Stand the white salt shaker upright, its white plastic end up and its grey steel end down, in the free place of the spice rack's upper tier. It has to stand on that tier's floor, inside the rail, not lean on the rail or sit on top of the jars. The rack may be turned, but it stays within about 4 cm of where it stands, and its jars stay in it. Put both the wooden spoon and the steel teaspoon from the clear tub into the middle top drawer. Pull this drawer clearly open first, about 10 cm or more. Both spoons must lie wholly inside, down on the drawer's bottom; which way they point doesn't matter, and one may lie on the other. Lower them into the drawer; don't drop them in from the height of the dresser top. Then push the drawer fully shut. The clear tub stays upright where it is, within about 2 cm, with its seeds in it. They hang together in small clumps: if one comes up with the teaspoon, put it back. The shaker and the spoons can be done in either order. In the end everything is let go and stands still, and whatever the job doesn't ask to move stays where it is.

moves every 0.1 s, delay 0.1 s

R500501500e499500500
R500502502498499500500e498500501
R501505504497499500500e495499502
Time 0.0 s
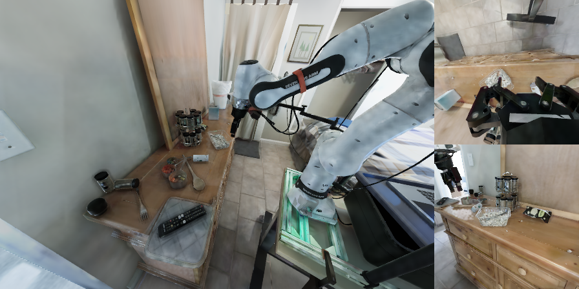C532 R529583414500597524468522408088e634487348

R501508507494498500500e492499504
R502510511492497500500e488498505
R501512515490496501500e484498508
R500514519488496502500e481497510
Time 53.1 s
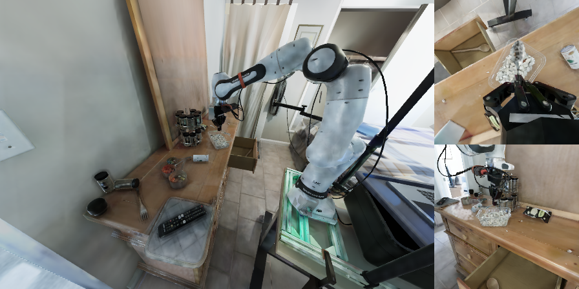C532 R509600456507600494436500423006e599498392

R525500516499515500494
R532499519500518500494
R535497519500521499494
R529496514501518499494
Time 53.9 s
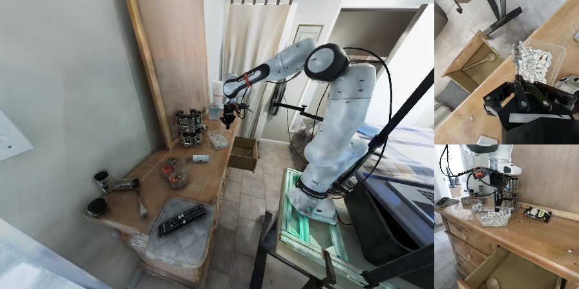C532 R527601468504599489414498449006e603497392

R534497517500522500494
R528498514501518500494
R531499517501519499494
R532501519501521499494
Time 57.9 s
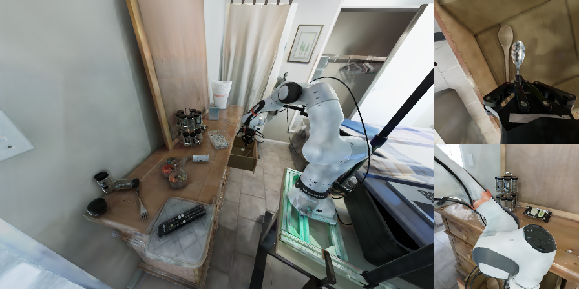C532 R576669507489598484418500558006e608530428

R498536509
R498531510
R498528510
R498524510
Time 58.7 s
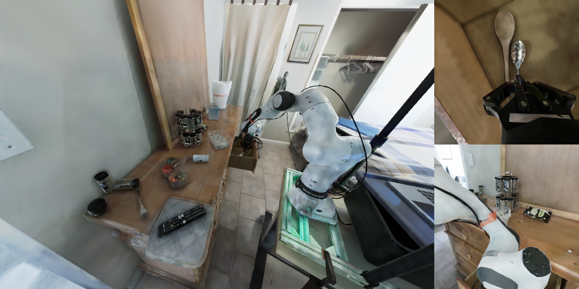C532 R576683508489598484418500558006e607540432

R499514507
R499514507
R499514507
R499512507
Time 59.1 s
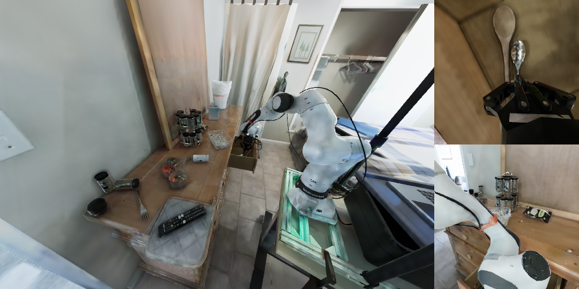C532 R576686508489598484418500558006e606542432

R499509507
R499507507
R499505506
R499505506
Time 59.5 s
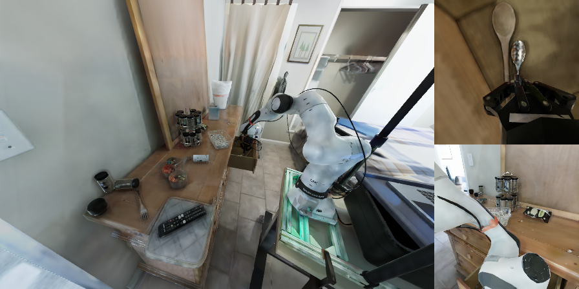C532 R576687509489598485418500558006e606544433

R499504504
R499503503
R500502501
hold
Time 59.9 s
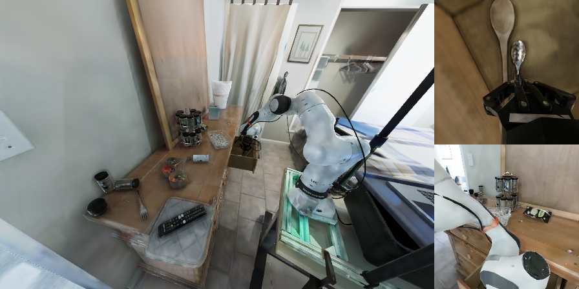C532 R576688510491599486418500557006e604545433

hold
hold
hold
hold
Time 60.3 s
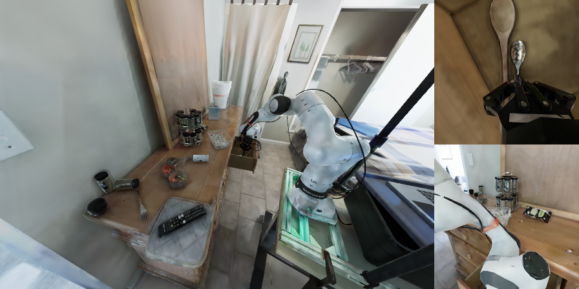C532 R576688510491599486418500557006e604545433

hold
R500499499499500501519
R500499499499500501519
R500499499499500501518
R500499499499500501510
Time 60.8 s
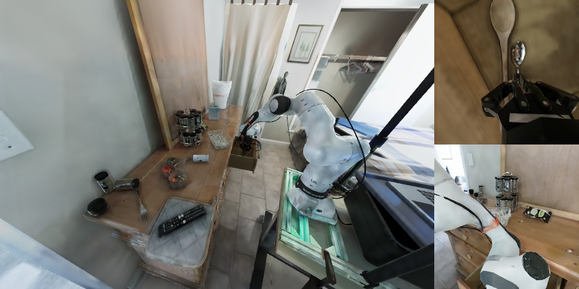C532 R576688510491599486418500557024e604545433

hold
R498499499
R498499499
R498500499
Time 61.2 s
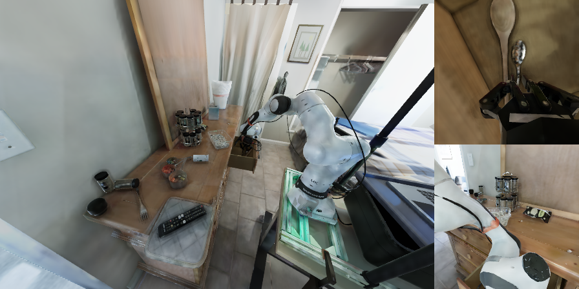C532 R576688510490599486418500557025e604545433

hold
hold
hold
hold
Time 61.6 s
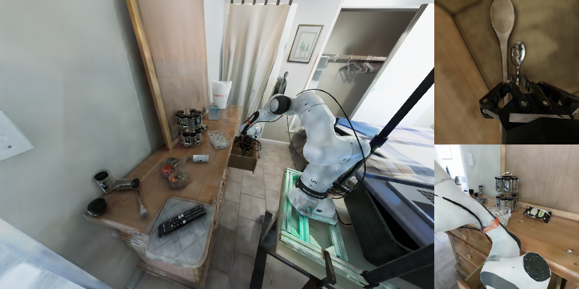C532 R576688510490598486418500557025e605545433

R500477500
R500453500
R501431499
R502415497
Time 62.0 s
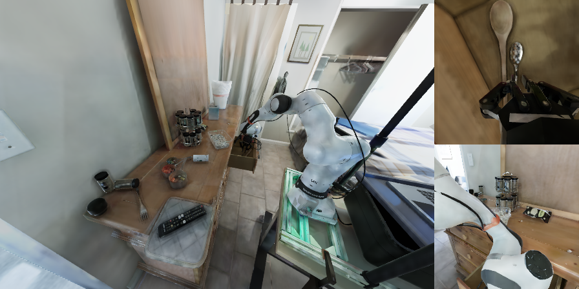C532 R575681512489598486418499557025e605540431

R505409492
R507410487
R516422481504495500500
R524434476508490502500
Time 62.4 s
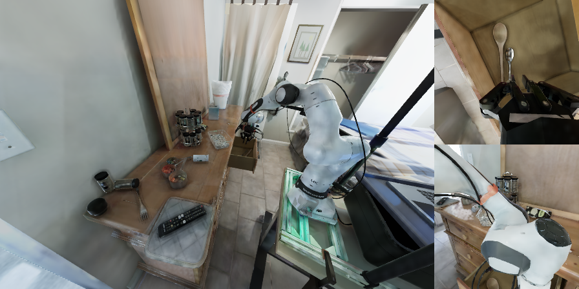C532 R575655514487598486417497556025e607526425

R534457470511485505495
R540474468514483507495
R543488467515482508493
R542495467516482508500
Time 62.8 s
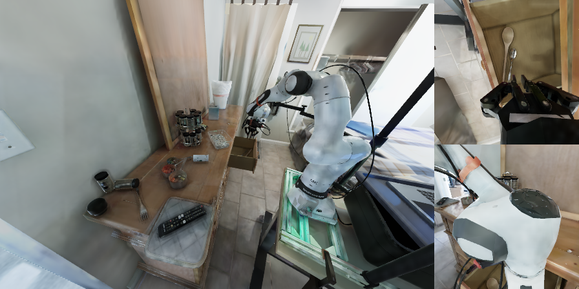C532 R584645509482598494409485540020e613514417

R539495469517481508494
R537494470517481508500
R537492471517481508494
R538491472517481508500
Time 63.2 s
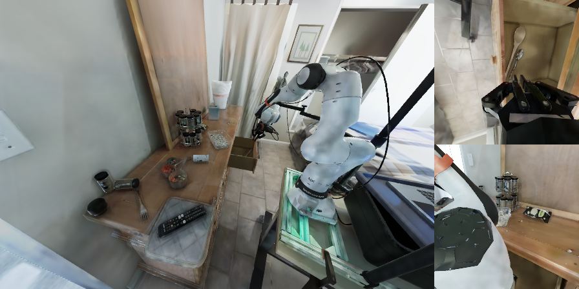C532 R594646503470595504406470518013e623508412

R539491473518481508495
R539492474518481507500
R539494475518481506494
R538496475517481506500
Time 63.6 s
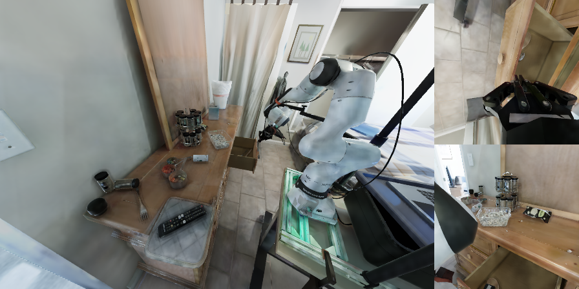C532 R604645497456589512410457493008e634505408

R535502477517481506495
R531507477516480506500
R524518480515480507495
R518530483515480507500
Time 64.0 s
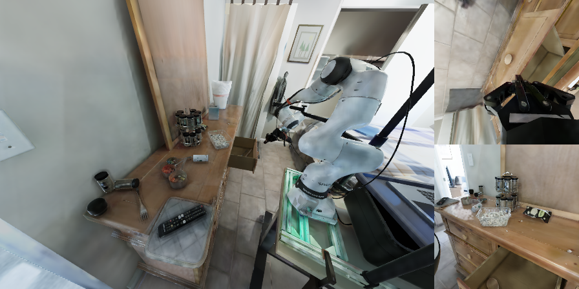C532 R615646492446582517418453467002e644506405

R508541489513483507500
R501549495511486506500
R496550501509489506500
R495540504507492504500
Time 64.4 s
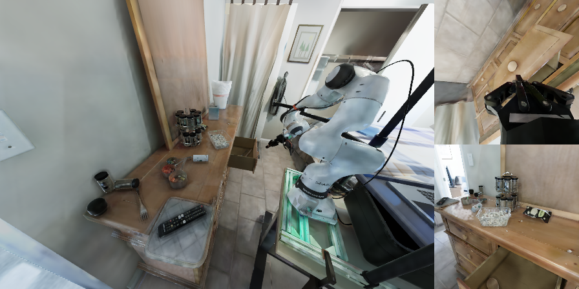C532 R617658488437576517429452448000e654513409

R496535506505494503500
R497529506505495502500
R499526505504496501500
R500523503503497500500
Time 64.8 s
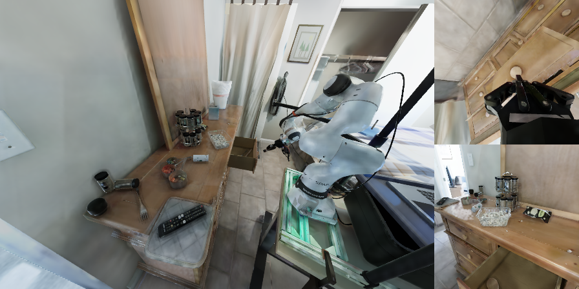C532 R614666489433572517434452442000e659522414

R501521501503497500500
R503518500502498499500
R503517500502498499500
R504516499
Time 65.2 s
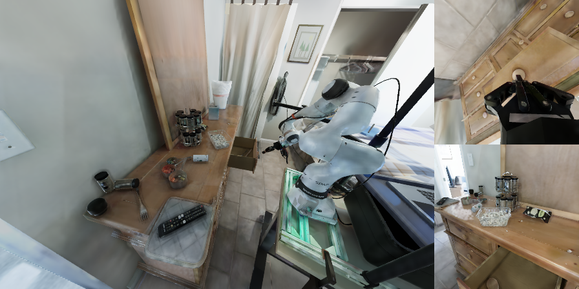C532 R613671490431570517437453438000e662527416

R503515499501498498500
R503515498
R504513498501498498500
R505511497e504507502
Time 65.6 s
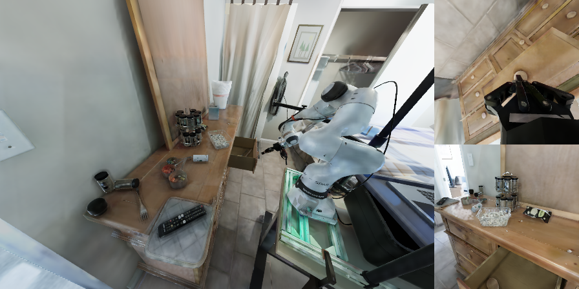C532 R613673490430569517439453437000e663530417

R505509497
R506507496
R505506496499499497500
R505506496499499497500
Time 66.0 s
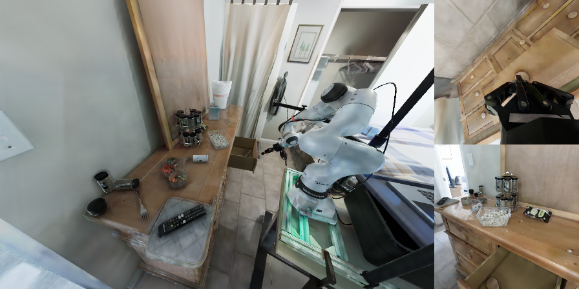C532 R613674490429569517439453436000e664531417

R504505496
R503505497
R502503497
R501502498
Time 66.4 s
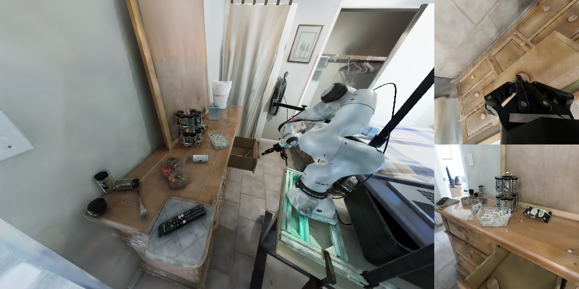C532 R614675490430570517439455435000e664532417

R500501498
hold
R500500498
hold
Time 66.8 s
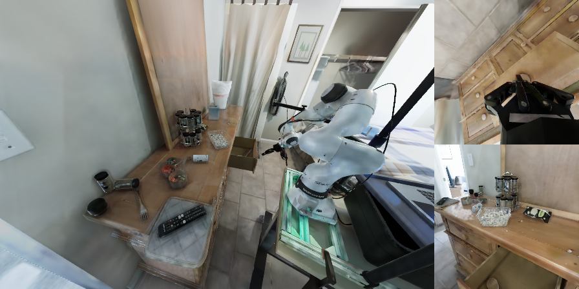C532 R614676490431570516438454436000e664532418

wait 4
R488499503
R477499505
R463499509
R454499512
R460501511
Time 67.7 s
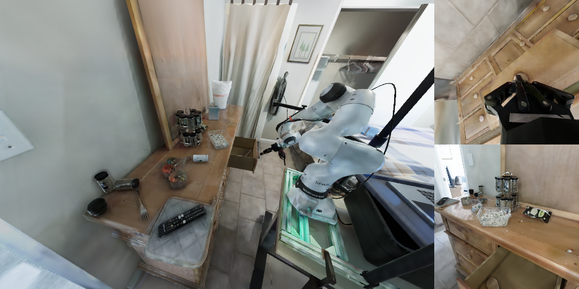C532 R607675491431571515439455435000e661532419

R458501512
R453501513
R449501514500502503500
R444501516500502503500
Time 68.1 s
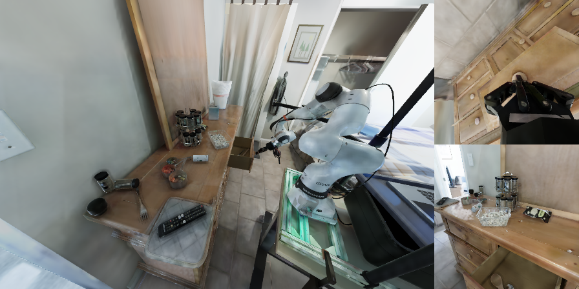C532 R597675493433572515438456435000e657533422

R441502517500501503500
R441502517500501503500
R441502518500501504500
R442502518500502504500
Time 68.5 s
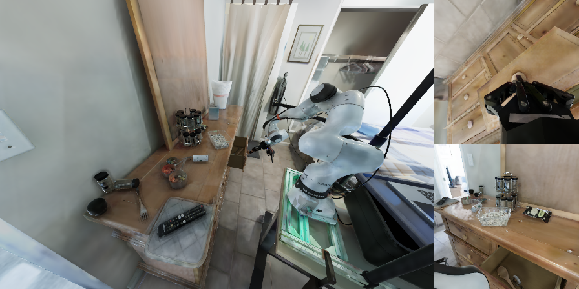C532 R582675496433573515438456435000e651535426

R444502518500502504500e472517517
R444502518500502503500e470517516
R443502518500502503500
R443502518500502503500
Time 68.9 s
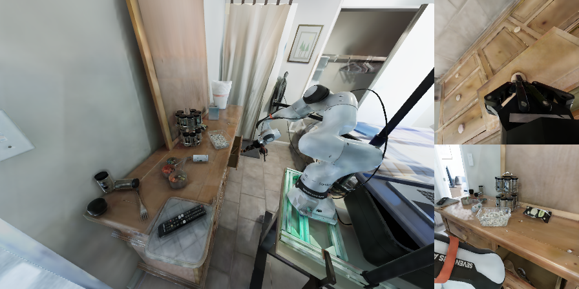C532 R568675499433572515438456435000e644538430

R445502518500502503500
R450502517500502503500
R457502516500502503500
R464502514500502503500
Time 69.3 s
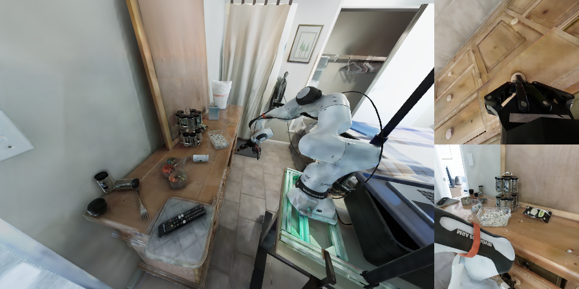C532 R555675502433573515438456435000e636541433

R470502513500502503500
R475502511499502503500
R481502510499502503500
R484502509500502503500
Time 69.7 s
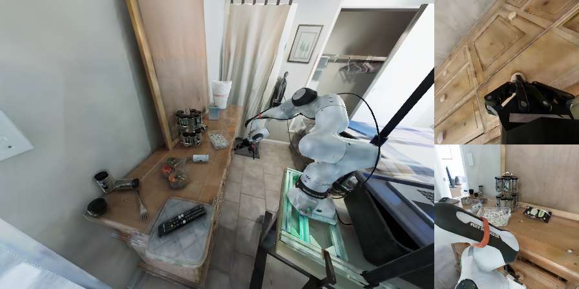C532 R549675504432572515438456435000e632543434

R485502509500502503500
R485502509500502503500
R483502510500502502500
R482502510500502502500e486509504
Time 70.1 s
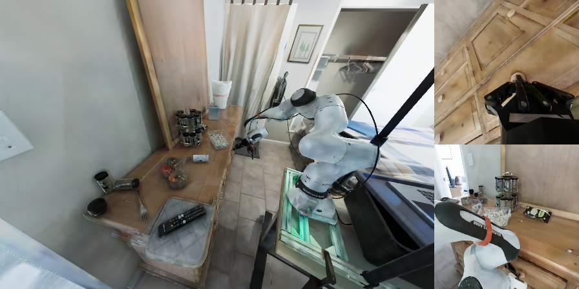C532 R547675504432572515438456435000e631543434

R484502510500502502500
R487502509500502502500
R490503508
R493503507499502502500
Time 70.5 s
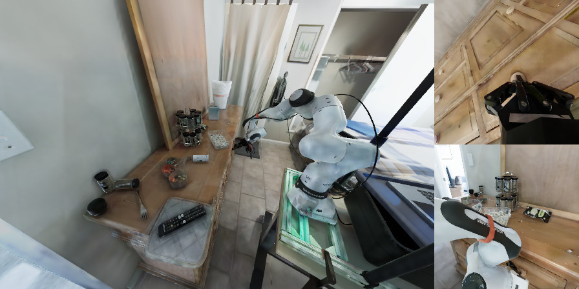C532 R544675505432572515439456435000e629544435

R494503507499502502500
R495503507
R495503506
R495502504
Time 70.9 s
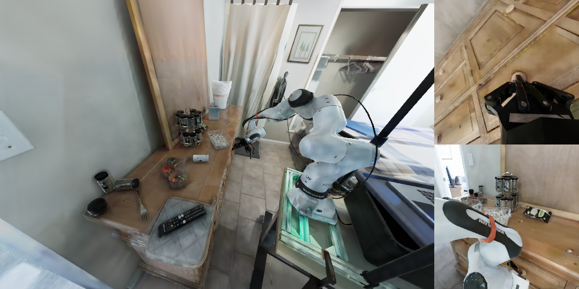C532 R544675506432572516437455436000e628545435

R495501503
R495500501
R495499500
R494499499
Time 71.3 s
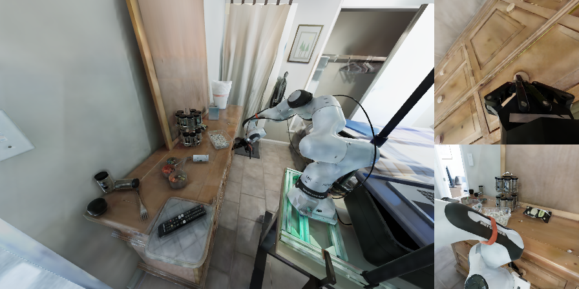C532 R544676507432571517437455437000e628545435

R494498499
R494498498
R494498498
R494498498
R494498498
R513485494
R531471489
R544452484501498498500
R556437478501498493500
R547447475500498493500
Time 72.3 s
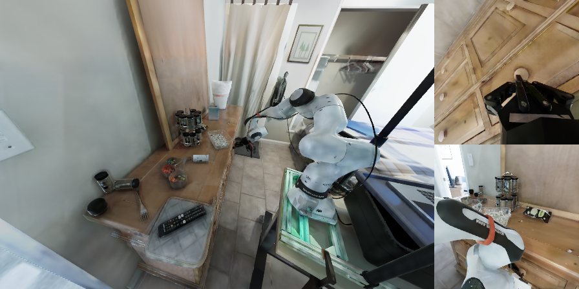C532 R548671508431570517438454437000e629541433

R536440468499497486500
R527437463498495480500
R521431462497494474500
R519423463498495470500
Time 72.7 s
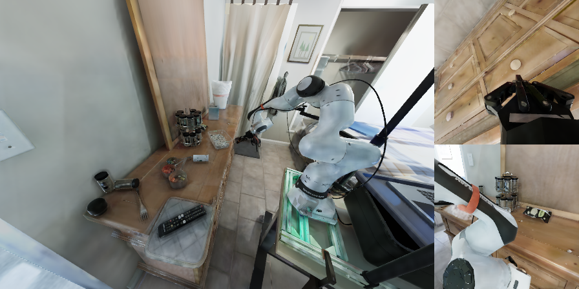C532 R554652506439578515435462434000e626521423

R519440468499497476500
R520440465500498476500
R524443462499497475500
R522444456498495473514
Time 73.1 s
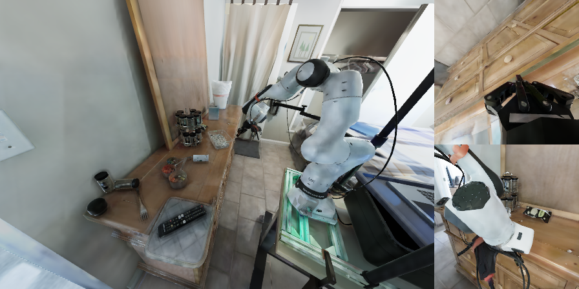C532 R551632501458590513432479430000e612504406

R514440451499493474505
R504444442500491477509
R499451436500489479500
R499467437500489484513
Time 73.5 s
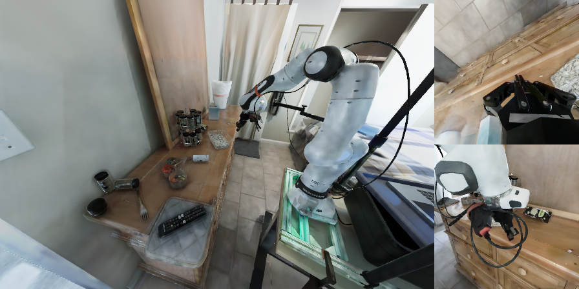C532 R546613489478597510437493423011e608495391

R501479443500489487508
R503489448500490490507
R510497462500493492500
R508500463500493493509
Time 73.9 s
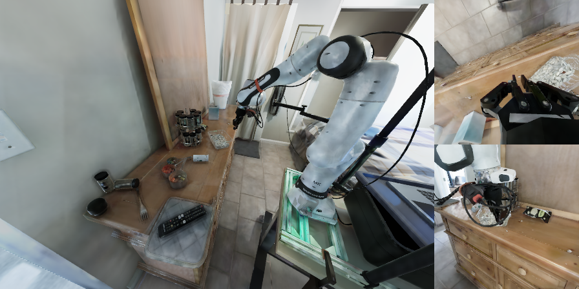C532 R539606475485599508445498416019e609491381

R504501461500492494509
R499500457500490494508
R503501464501492494500
R503500463501491494508
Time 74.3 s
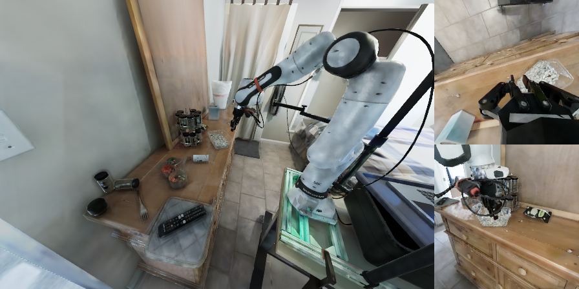C532 R533604465487599505453499412028e609490377

R503500462501491494508
R500499459501490494507
R505500467501492495500
R504500466501491495509
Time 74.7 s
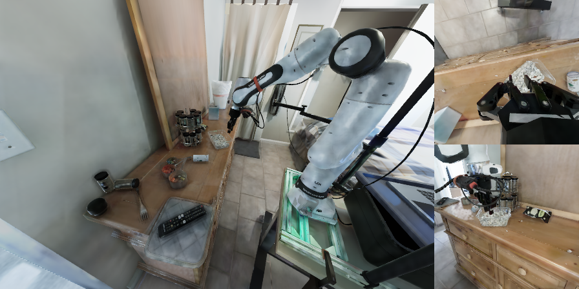C532 R526602455489599504461499408037e609489373

R503501465501491495509
R500501461501489494507
R504502469501491495500
R503502469502491495507
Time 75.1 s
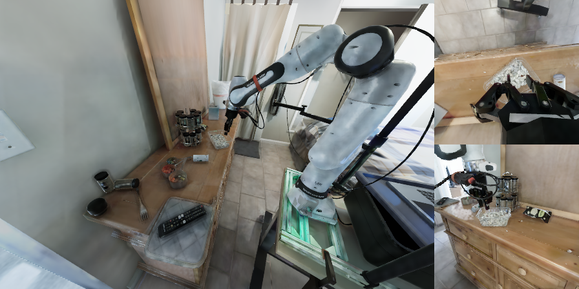C532 R520601444490599502470499405046e608488370

R502502469502491495507
R498503465502489494507
R503504473502491495500
R501505474502491495506
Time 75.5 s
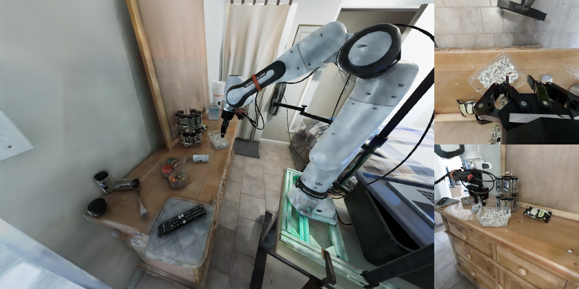C532 R514600435491600501477499403053e608488368

R498505475502492495506
R494506471502491494505
R497506479502493495500
R493508480502493495500
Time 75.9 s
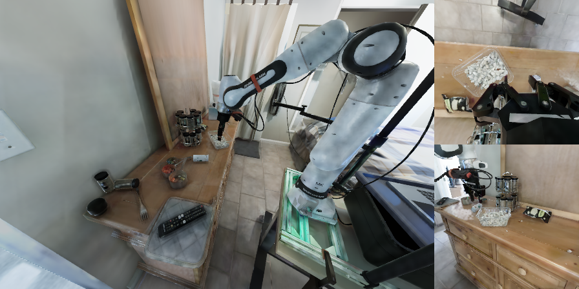C532 R508600424493600500487499401059e607488366

R489512481501493495500
R484515478501492495500
R489515484501494495500
R486517485501494495500
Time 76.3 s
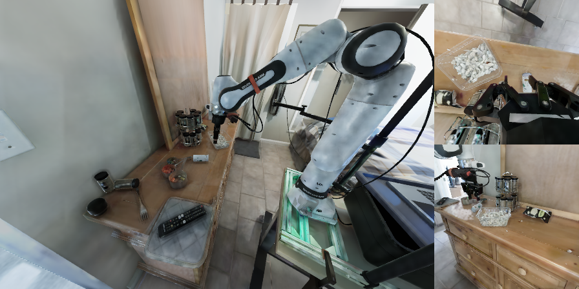C532 R500601415495600500495500400059e604489367

R484519486501495496500
R480521485501494496500
R485519489501496496500
R486518491501496496500
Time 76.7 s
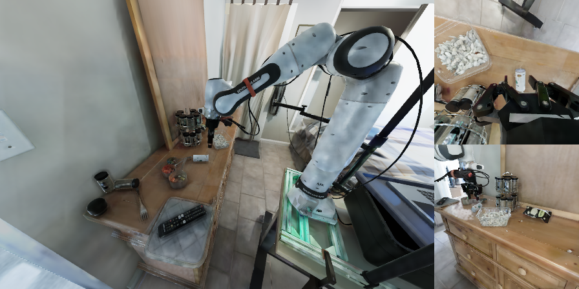C532 R493604408496600499501499400059e599491371

R490517495501497497500
R492515496501497497500
R494514498501497497500
R497512499501497497500
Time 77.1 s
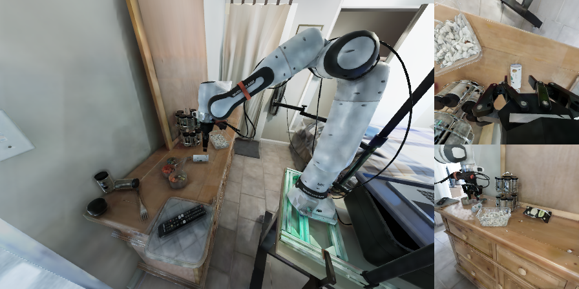C532 R487607404497600498504499400059e595493374

R499511501502498497500e491504503
R501510502502498497500e492504502
R502510503502499497500
R503510503502499497500
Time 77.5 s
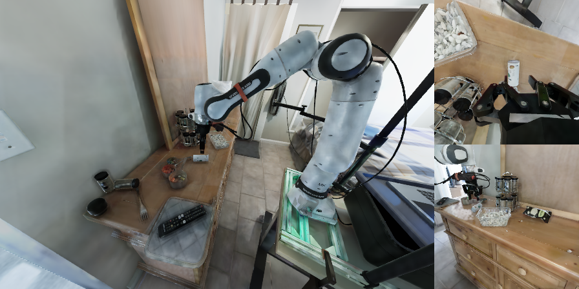C532 R484608401497600498506498400059e592494375

R504510505502499497500
R506509507502499497500
R508508509502500497500
R510508510502500497500
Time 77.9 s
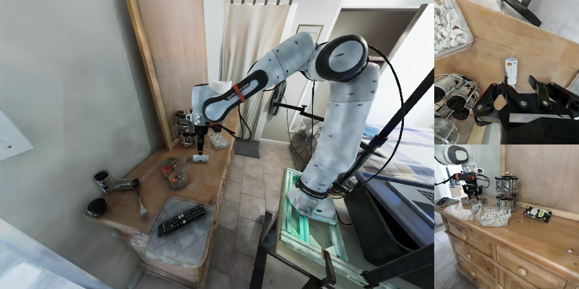C532 R482609400498600498507498400059e590495375

R511507511503500497500
R512507511503500498500
R512507510503500498500
R511506508
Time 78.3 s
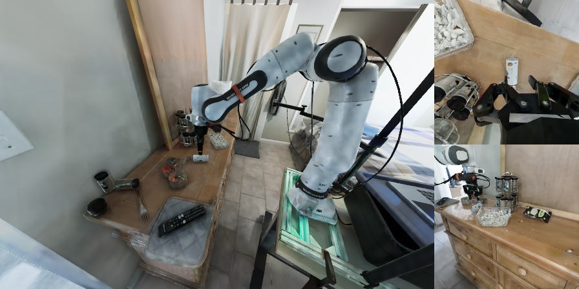C532 R482609401499600499507499400059e590495376

R509505505
R507503503
R504501501
R502499500
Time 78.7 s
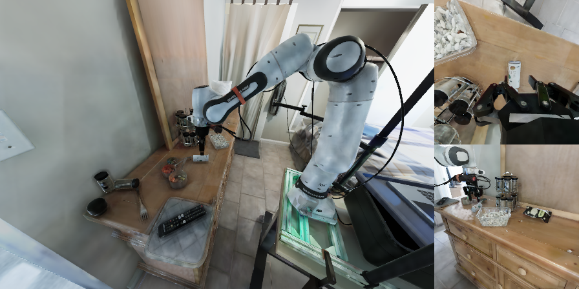C532 R484611402501600500507500400059e590495376

hold
R500498499
R500498499
R500498499
R500498500
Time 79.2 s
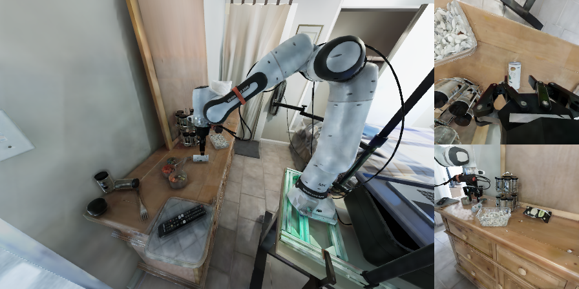C532 R485611402501600500507500400059e590495376

hold
hold
hold
hold
